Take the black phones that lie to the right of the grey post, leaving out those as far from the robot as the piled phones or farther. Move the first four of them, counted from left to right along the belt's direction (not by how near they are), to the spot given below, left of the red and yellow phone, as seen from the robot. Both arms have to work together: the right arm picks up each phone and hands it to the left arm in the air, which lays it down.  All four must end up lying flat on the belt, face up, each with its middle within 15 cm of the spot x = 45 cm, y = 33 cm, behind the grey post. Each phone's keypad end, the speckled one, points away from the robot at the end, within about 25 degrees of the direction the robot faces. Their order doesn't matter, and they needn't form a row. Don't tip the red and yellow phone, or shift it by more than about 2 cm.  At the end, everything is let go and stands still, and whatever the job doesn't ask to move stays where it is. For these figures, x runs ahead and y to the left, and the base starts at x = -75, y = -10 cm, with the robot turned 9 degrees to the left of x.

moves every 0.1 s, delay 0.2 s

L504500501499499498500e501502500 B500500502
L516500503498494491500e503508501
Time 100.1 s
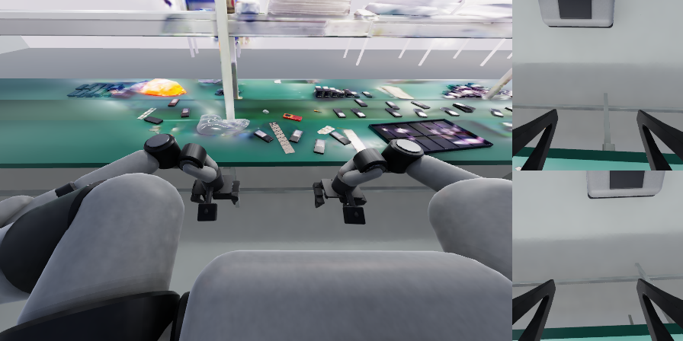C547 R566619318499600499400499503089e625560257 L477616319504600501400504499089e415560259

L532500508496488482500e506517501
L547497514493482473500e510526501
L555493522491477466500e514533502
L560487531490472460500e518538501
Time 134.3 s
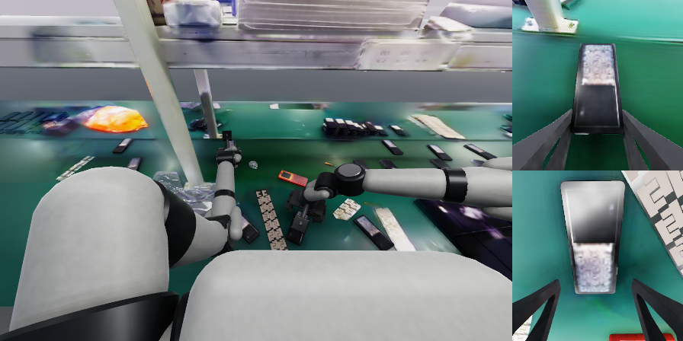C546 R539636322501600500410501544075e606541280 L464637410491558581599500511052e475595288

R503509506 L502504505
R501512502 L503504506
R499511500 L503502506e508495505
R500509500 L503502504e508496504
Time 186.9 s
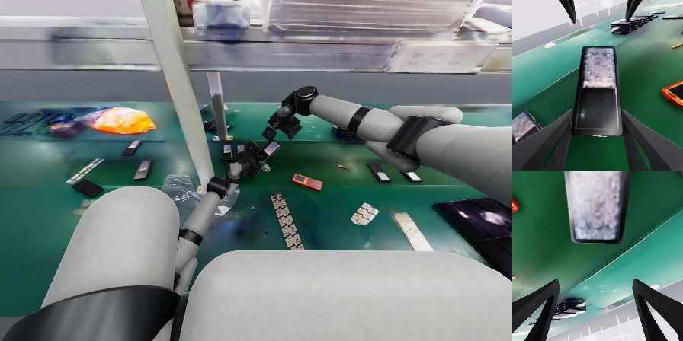C546 R530601403512592536429483568079e572542308 L505618382563525573571519432052e449603262

R499501498
R500501498
R500501498
hold
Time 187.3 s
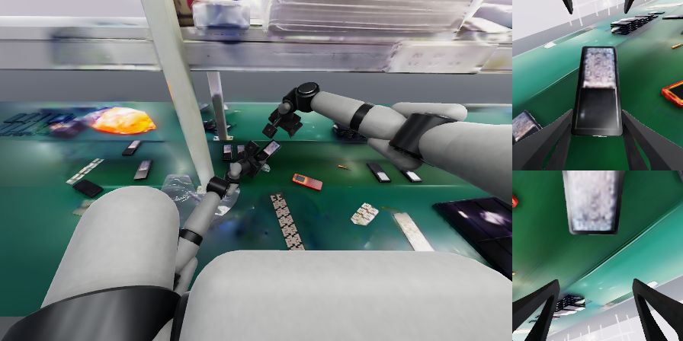C546 R530599403512592537429482568079e573541308 L505618382563525573571519432052e449603262

hold
hold
L500499498500501498490e501502497
L496497491500502493490e503506488
L490494481501504487490e506510476
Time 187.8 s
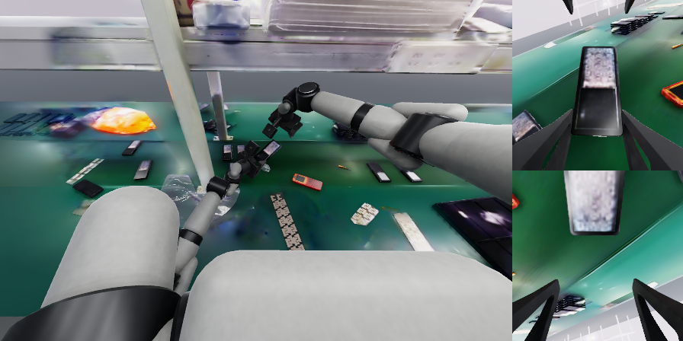C546 R530599403512592537429482568079e573541308 L505618382563525573571519432052e449604261

L482492469502505483490e509514462
L475490458503506481490e512514453
L468488448506507482490e515512445
L464488438508506485490e517508441
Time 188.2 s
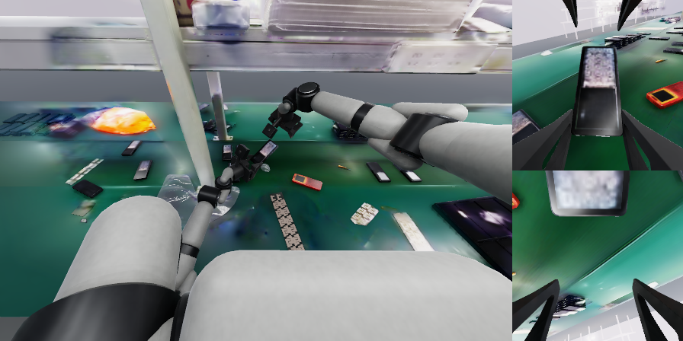C546 R530599403512592537429482568079e573541308 L500615374571511570569508428052e451607251

L465489431509506490490e518503438
L469489427510506494490e518497440
L474489429510505498490e517493446
L482491436508505500490e515490453
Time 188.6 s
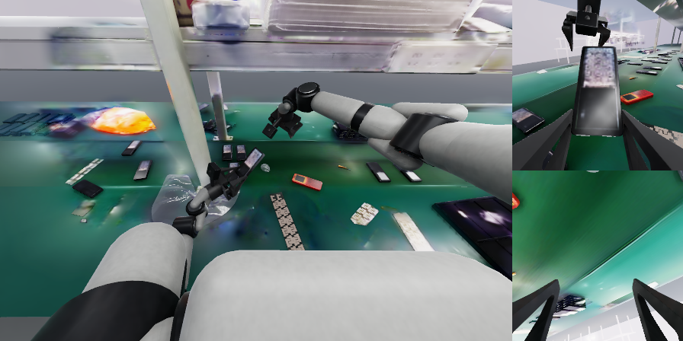C546 R530599403512592537429482568079e573541308 L485610350577491563563506423052e457610229

L489494450506504502490e512490465
L494496469504503502490e507493479
L498496487e503497492
L500496497
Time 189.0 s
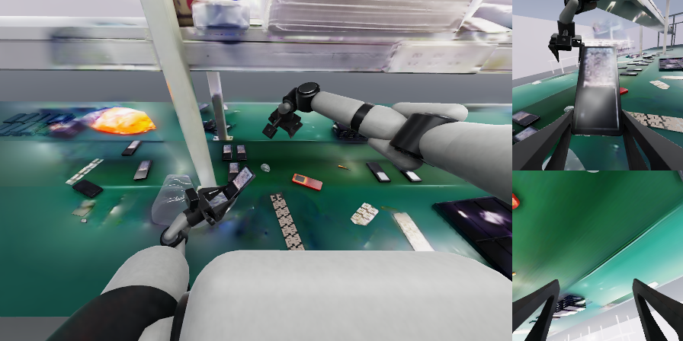C546 R530599403512592537429482568079e573541308 L478608327581486557558514420052e463607212

L500496499
L500496499
L500497499
L500497499
L500497499
L499498499
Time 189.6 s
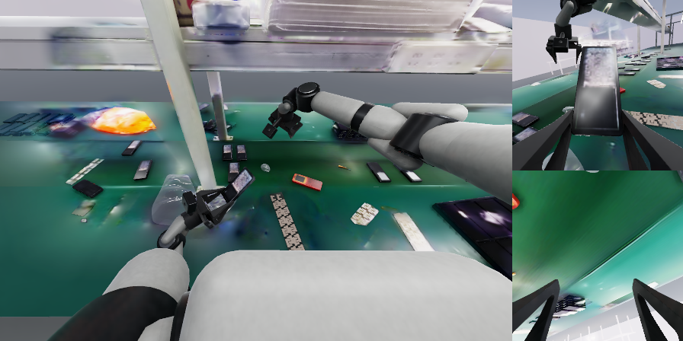C546 R530599403512592537429482568079e573541308 L478607325582486556558515420052e463606211

hold
hold
hold
L492503501498498500490e498499498
